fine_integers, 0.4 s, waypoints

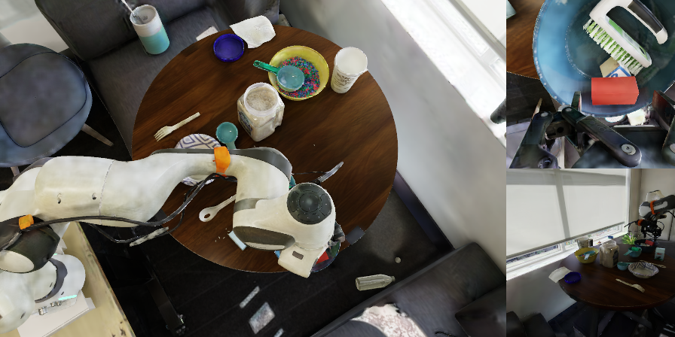R 661 -342 82, 7 -20 -98, 97 -23 11, 85. Camera 504 -317 968, 16 25 -96, 84 -54 0
66116,-34158,8220,23125,18168,-1023,8542

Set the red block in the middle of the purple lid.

66531,-34321,5572,23070,18267,-673,8497
